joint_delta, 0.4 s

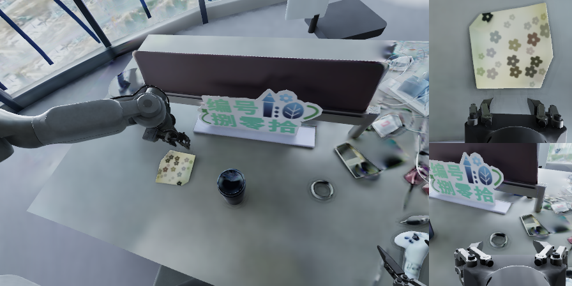R joints 83 -74 -85 116 4 -28 -80, 289 -457 221, 76 30 -58, 38 -93 2, 89. L joints 0 -52 59 -83 48 -38 59, 500 166 29, 10 -1 -100, 4 100 0, 61. Camera 192 -167 704, 45 26 -86, 27 -95 -15

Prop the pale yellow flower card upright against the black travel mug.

L472501556499491528470499
